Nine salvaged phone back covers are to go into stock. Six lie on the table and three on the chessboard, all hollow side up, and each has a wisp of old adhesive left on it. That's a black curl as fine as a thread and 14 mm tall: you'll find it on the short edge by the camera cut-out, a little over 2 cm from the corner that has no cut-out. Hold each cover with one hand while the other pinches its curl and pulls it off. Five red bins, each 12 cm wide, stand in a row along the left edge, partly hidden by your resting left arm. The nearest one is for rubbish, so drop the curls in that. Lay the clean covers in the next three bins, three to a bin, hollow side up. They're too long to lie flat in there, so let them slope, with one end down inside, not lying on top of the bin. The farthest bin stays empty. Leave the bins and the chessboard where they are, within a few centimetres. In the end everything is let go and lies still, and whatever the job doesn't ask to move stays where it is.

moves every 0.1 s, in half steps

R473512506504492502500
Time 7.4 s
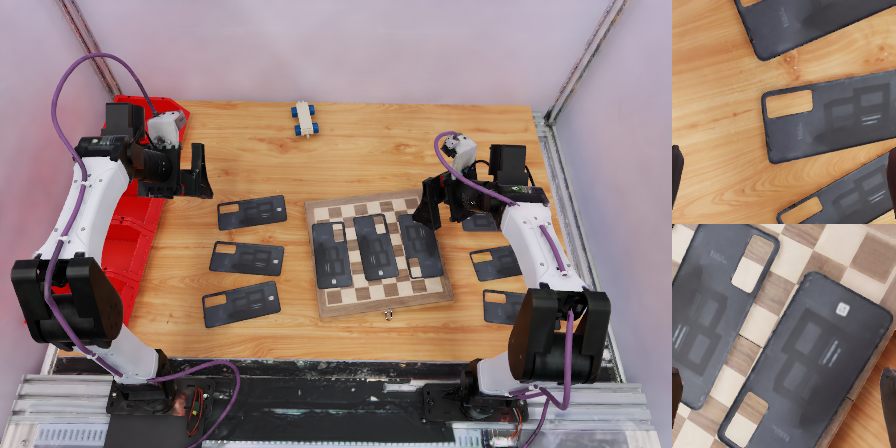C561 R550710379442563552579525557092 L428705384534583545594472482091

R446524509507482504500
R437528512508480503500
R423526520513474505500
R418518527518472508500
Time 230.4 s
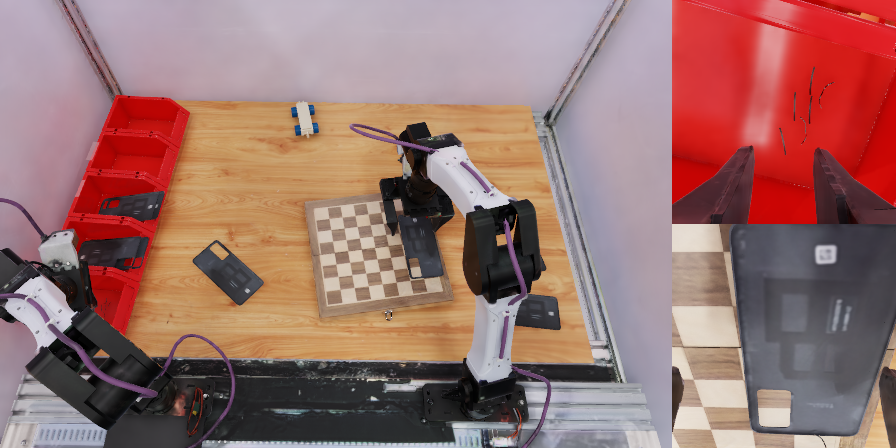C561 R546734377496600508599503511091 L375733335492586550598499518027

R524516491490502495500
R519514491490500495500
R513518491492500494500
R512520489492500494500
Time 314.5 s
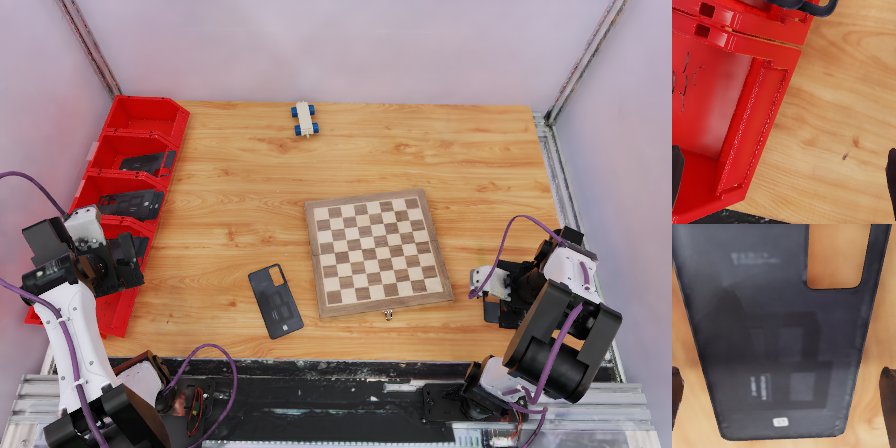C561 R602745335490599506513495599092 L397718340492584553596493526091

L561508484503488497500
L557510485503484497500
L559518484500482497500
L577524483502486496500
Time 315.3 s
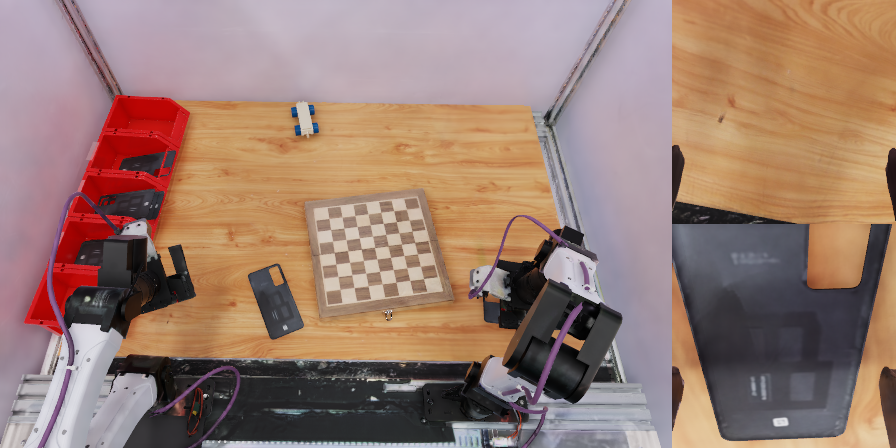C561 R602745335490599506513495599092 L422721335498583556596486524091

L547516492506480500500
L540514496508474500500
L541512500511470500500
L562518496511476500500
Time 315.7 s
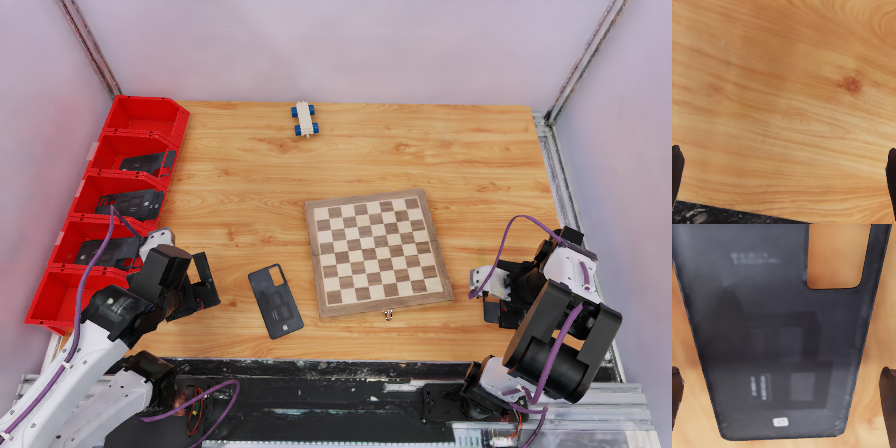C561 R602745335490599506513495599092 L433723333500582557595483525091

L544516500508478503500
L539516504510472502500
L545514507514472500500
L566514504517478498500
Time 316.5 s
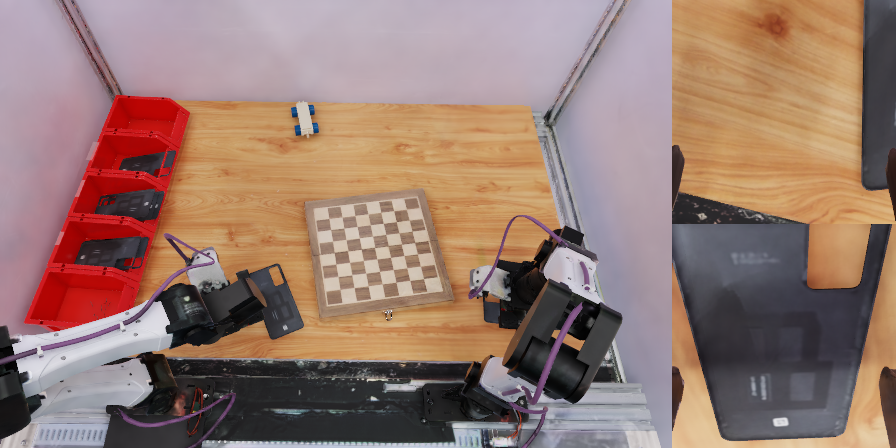C561 R602745335490599506513495599092 L451732327493583556593486533091

L574486521523486489500
L573492522522486491500
L571498521521486494500
L580506515520490498500
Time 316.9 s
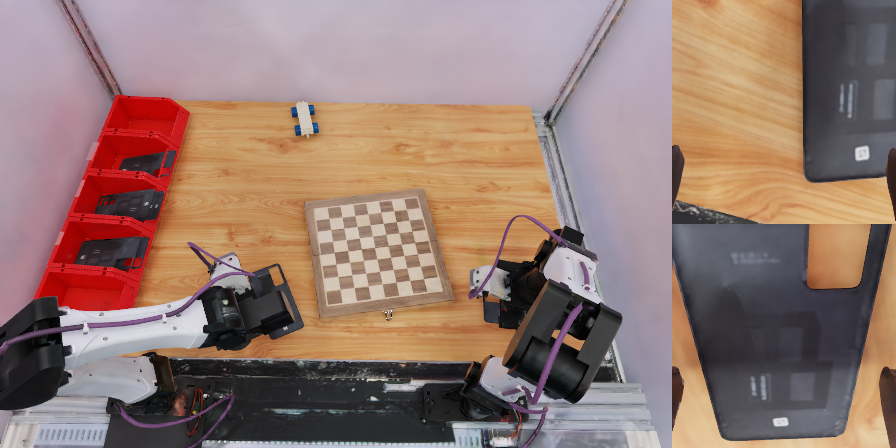C561 R602745335490599506513495599092 L462735326491582557592485536091

L572506515518492499500
L555506517515492502500
L543504520514494503500
L536506518511496506500
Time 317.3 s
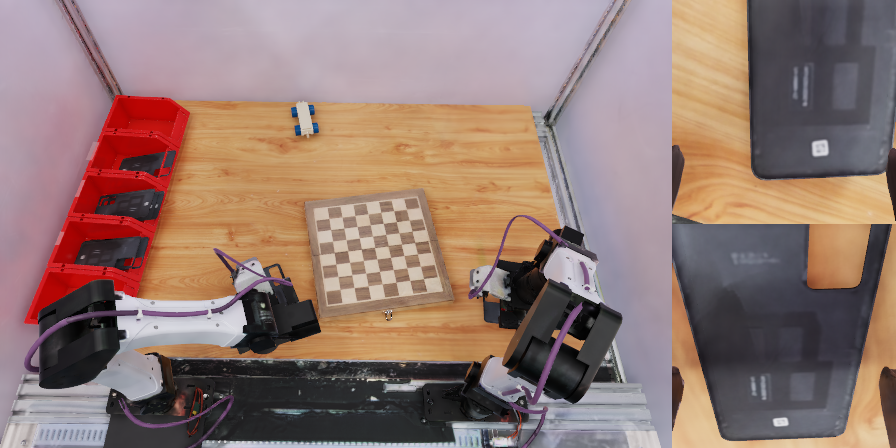C561 R602745335490599506513495599092 L469739326487582556592488538091

L529508514511500509500
L525502515510500507500
L524498514511502506500
L518498513511502506500
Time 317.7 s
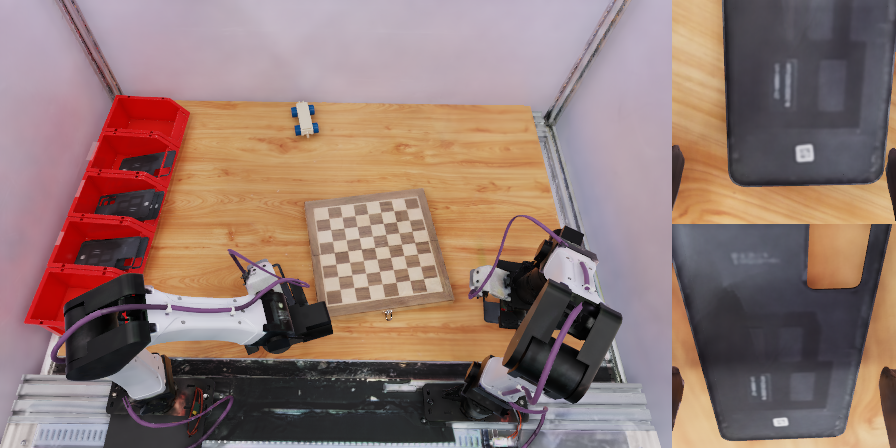C561 R602745335490599506513495599092 L472742327484582555592492539091

L517500512510502507500
L515502510508502509500
L517500512508502509500
L512496510508502506500
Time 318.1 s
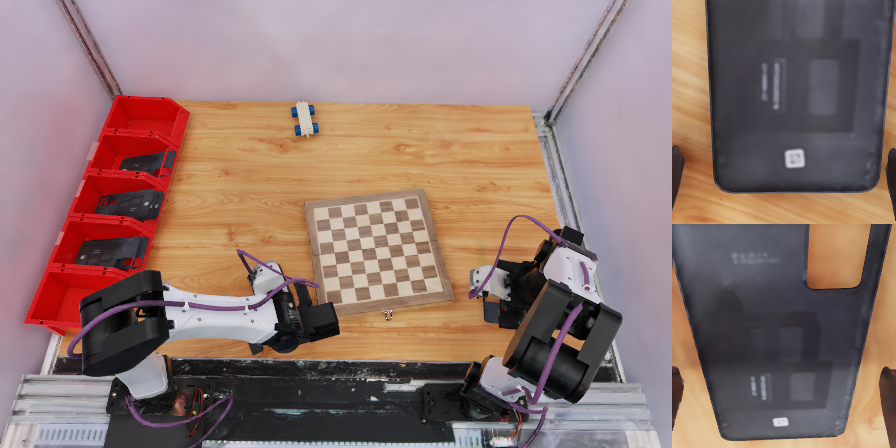C561 R602745335490599506513495599092 L473745327481582555592495539091

L508492509510502505500
L507488510510502502500
L507488510510502502500
L505488509510502502500
L507488510510502502500
L505488509510502502500
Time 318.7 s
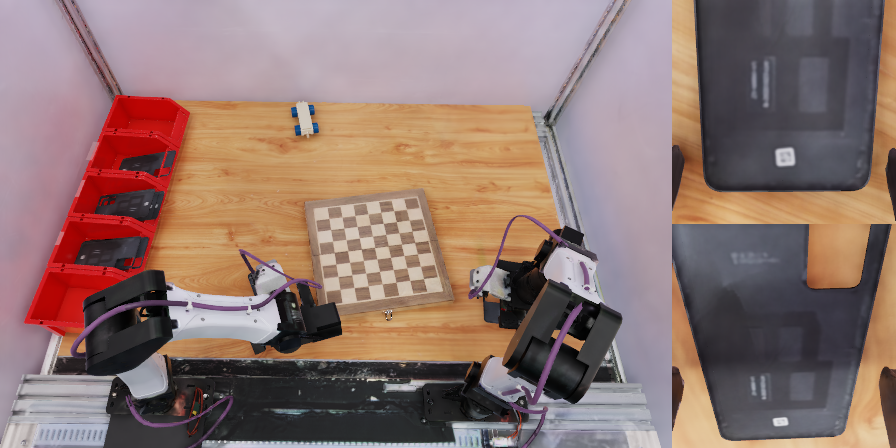C561 R602745335490599506513495599092 L475744327482581556592494539091

L501492507508502503500
L496496507507500504500
L493498504
L494500503
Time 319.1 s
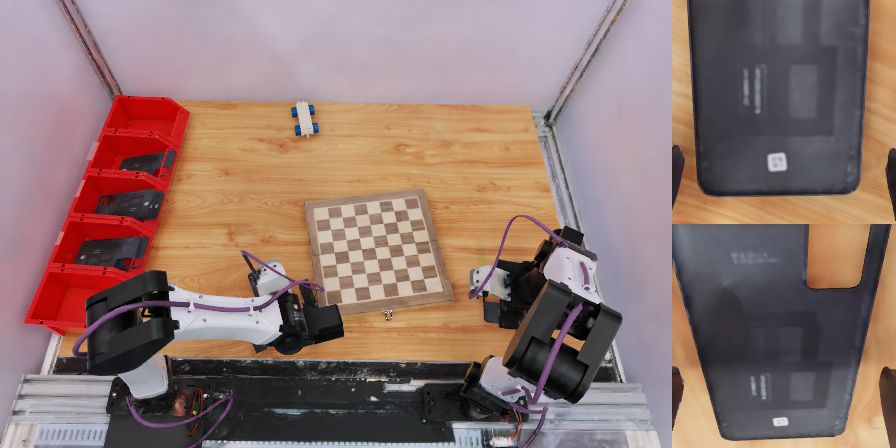C561 R602745335490599506513495599092 L475744328481579558592494538091

L497498500
hold
hold
hold
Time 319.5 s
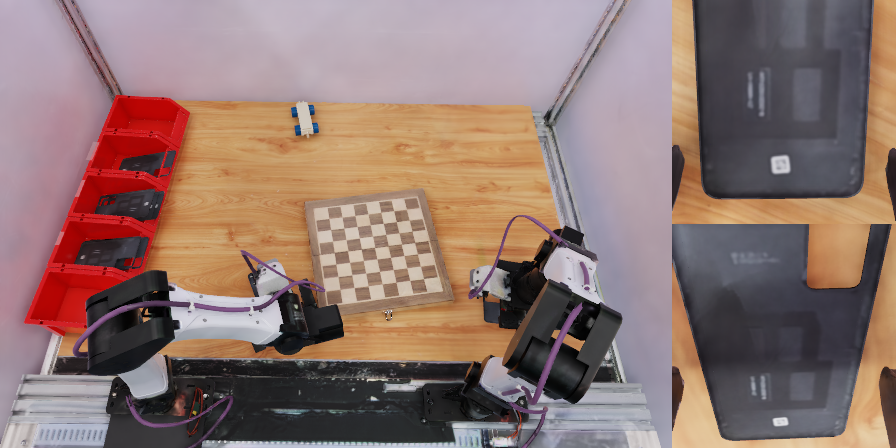C561 R602745335490599506513495599092 L474743328480578559592495538091

hold
R500506503497500503500 L501502499
R500514506494500505500 L501504499499502501500
R500518506491500505500 L500506497
R501520507490500507500 L502508496
R503514509494500505500 L501508499497502503500
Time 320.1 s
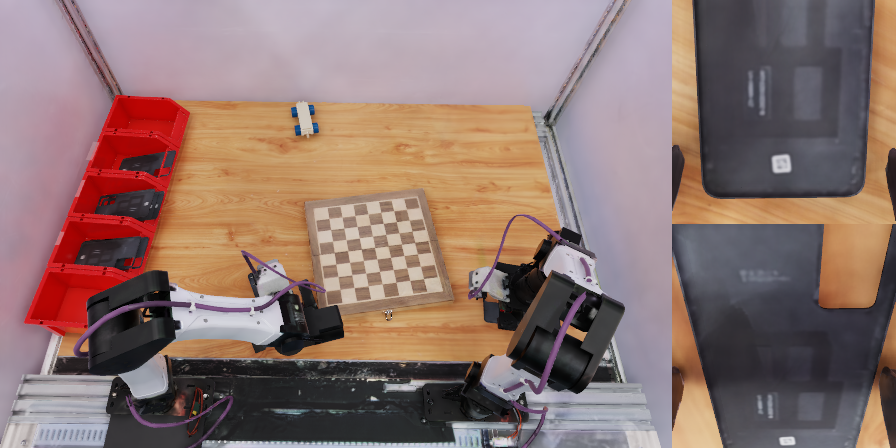C561 R602748334487599502513500599092 L474744328480578559592495538091

R504506510 L501510499
R504506510498500504500 L501510499497500503500
R501508510 L501508499
R500510508496500504500 L503508500497500503500
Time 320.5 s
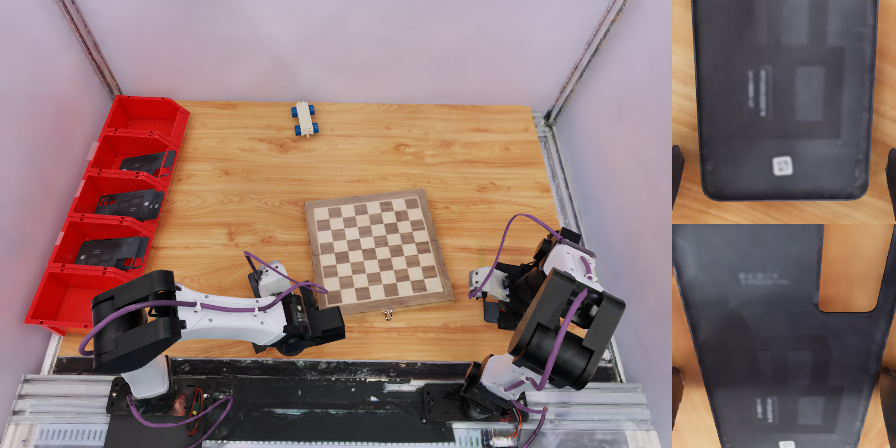C561 R602748334487599502513500599091 L474745328479578558592497538091

R497510506496500507500 L501508499
R497510506496500507500 L500510497496500504500
R498510504497500506500 L497514494496500504500
R496510504497500506500 L497514494494500503500
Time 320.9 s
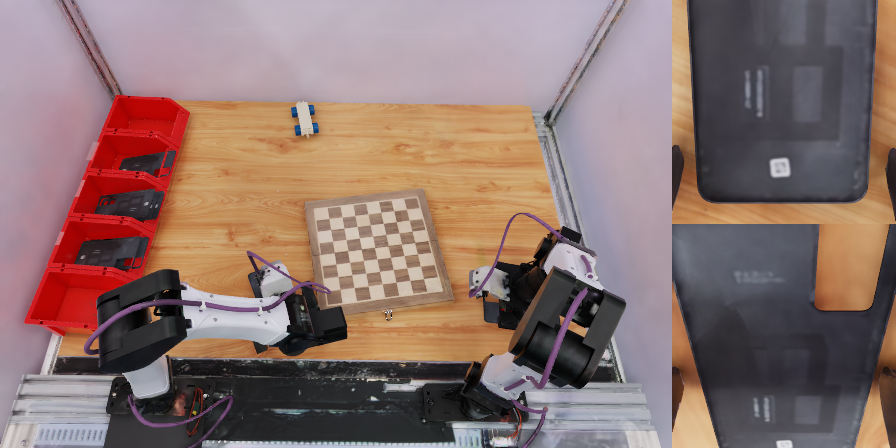C561 R602748334487599502513500599091 L475745328478578558592498538091

R496510504497500506500 L496518493493500504500
R497510503497500506500 L495518491493500504500
R497510503497500506500 L496520490491500503500
R497510503497500506471 L496520490491500503471
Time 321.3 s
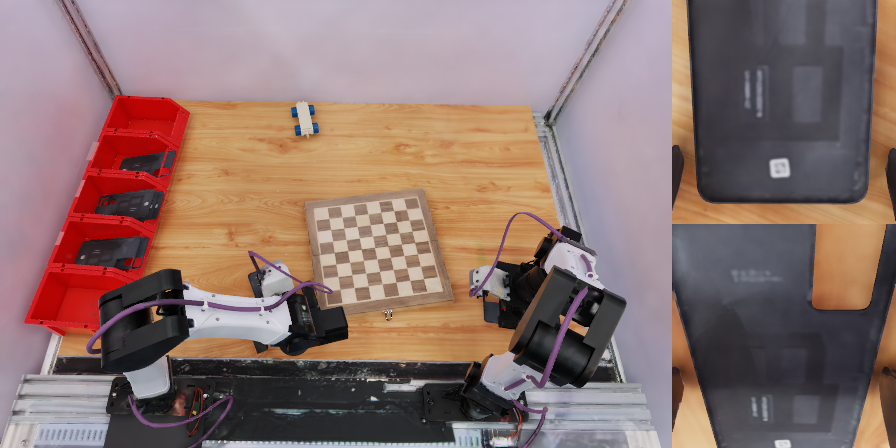C561 R602748335487599502513500599088 L475745328477578558593499538088

R496510501497500506471 L496520490491500503471
R493510498494500505479 L495520489491500503478
R492510497496500504488 L495520489491500503487
R492510497497500506488 L495520489491500503487
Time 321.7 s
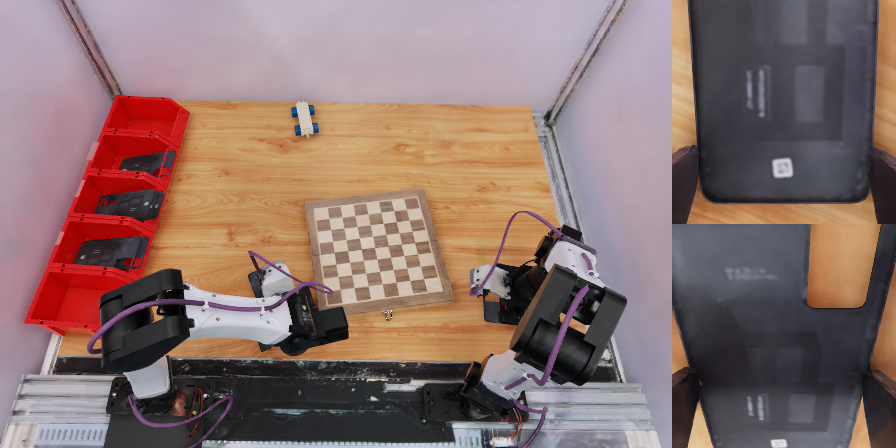C561 R602748335487599501513500599076 L475745328477578558592499538076

R493510496497500506488 L495520489491500503487
R494496497500500503490 L495508491493500498490
R493482498503500500490 L495494491495500494490
R496452498511500495490 L496470496499498487490
R499424501517500489490 L496444498502498482490
R499428501517500489490 L496448498503498483490
R497450500511500495490 L492462497500498489490
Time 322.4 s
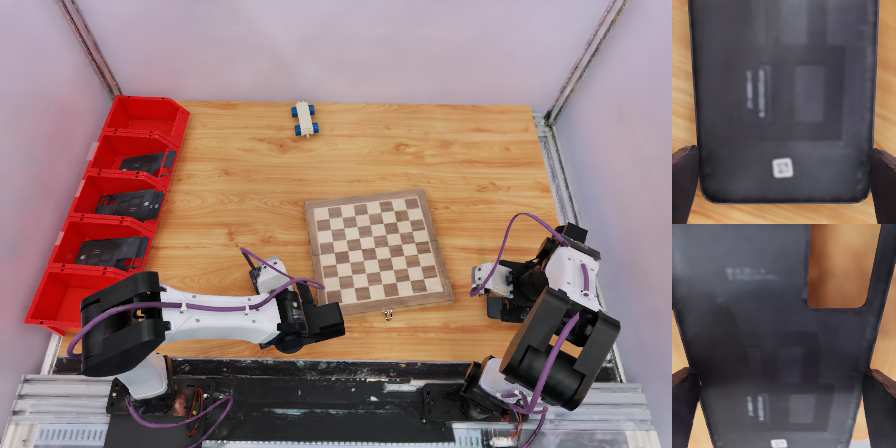C561 R602740335491599509513492599076 L476739329483579559592492538076

R499478499 L487486495
R500488500 L487498495
R500488503 L489498497
R500488506 L490498495
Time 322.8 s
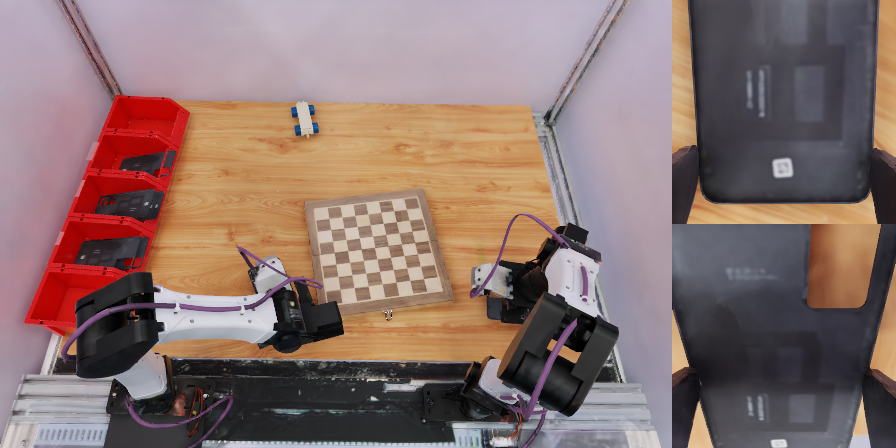C561 R602740334491599508513493599076 L476739328483579559592492538076

R501488507 L492498497
R503488509 L492498497
R501492504 L493498498
R500496503 L496500498
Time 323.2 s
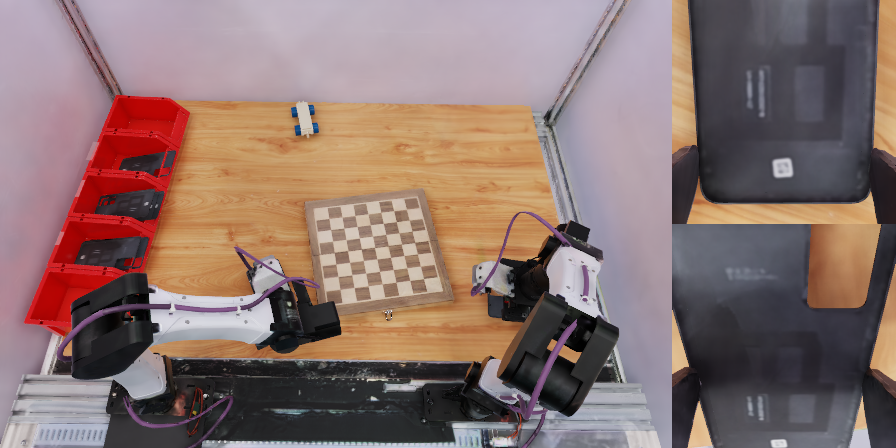C561 R602739335491599509513493599076 L475738328483579559592491538076

hold
hold
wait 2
R483482502501504499490 L490484512501496499490
R464468506500508500490 L481466523502490496490
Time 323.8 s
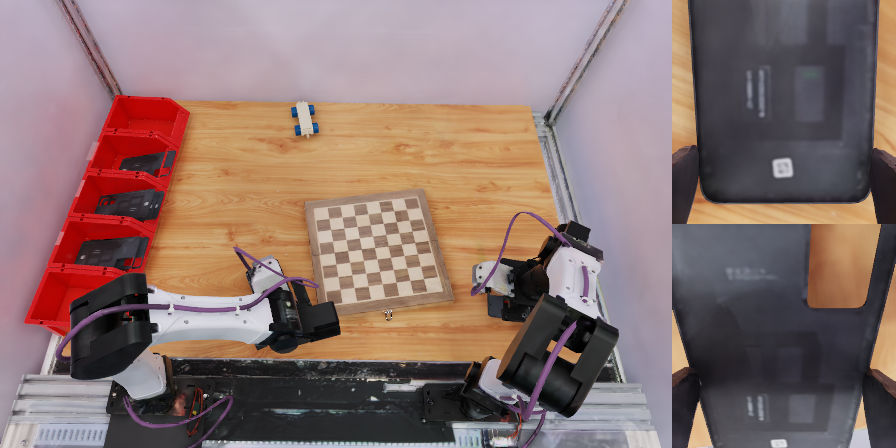C561 R601738335491599509513492599076 L474738328483579558591491539076

R440458506499516501490 L469446537500484494490
R422456507498520504490 L463432545502482493490
R414462501494526505490 L466426548502482493490
R437476494494526505490 L482440536500490494490
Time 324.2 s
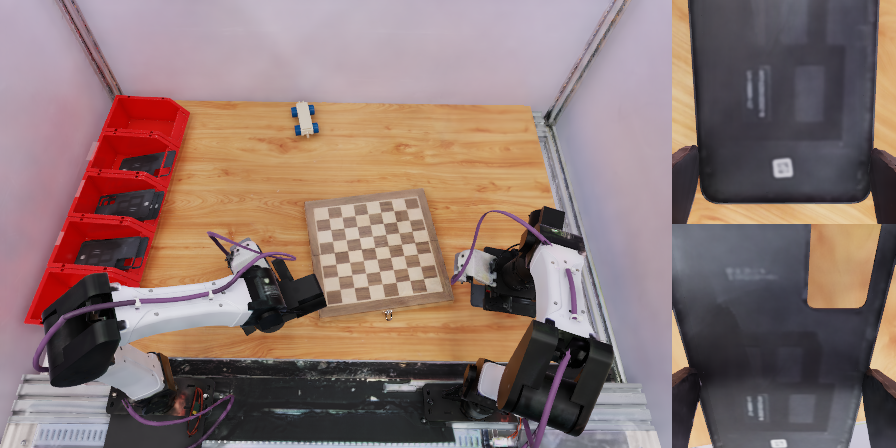C561 R590730338490599512516490598076 L468729335479580557585486550076

R435484495493528504490 L479442539499490496490
R428492496493530504490 L473446542499490496490
R412492503494530505490 L464438553500486494490
R435492503497526503490 L476446542500490494490
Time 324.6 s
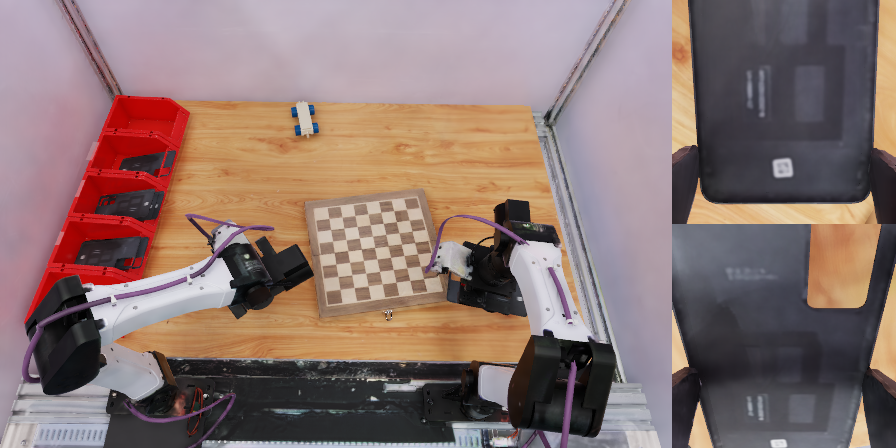C561 R578729338488599509523494597076 L462722341476580554579484559076

R439494505499530501490 L474450546502492493490
R435496506499530501490 L471458551500492494490
R416498510499530501490 L463458562500488492490
R437498509499526499490 L475460556502492493490
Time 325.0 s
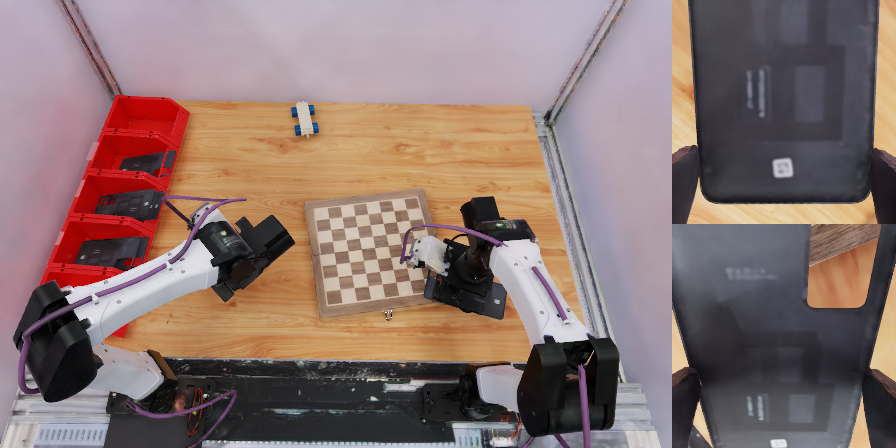C561 R566728337486599508531496595076 L454718348472581551573484567076

R439502513500530497490 L477466557503494492490
R436504519500532497490 L475472561503494492490
R419504524503530497490 L465472574503490489490
R435504525503526497490 L478472567506492489490
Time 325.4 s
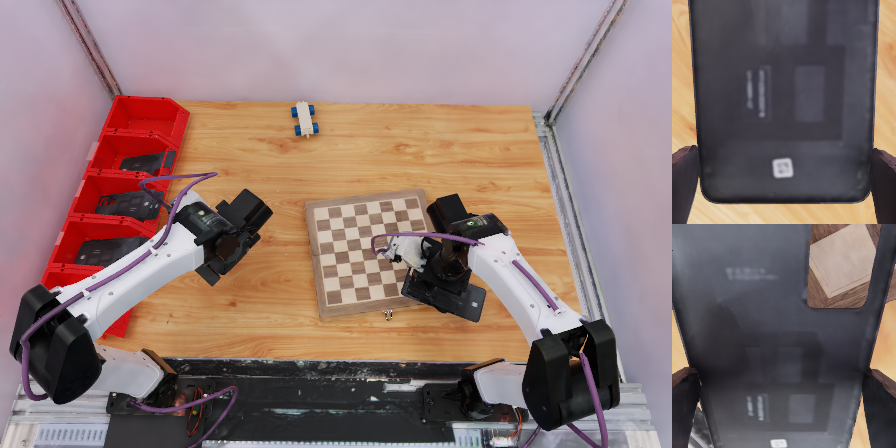C561 R555728338486599507539499592076 L446716355469583547566483573076

R435504528504528499490 L483472573507494488490
R431504526504530499490 L483476576507494488490
R414504528506530500490 L473478588507490488490
R431504526507524499490 L479482577507492490490
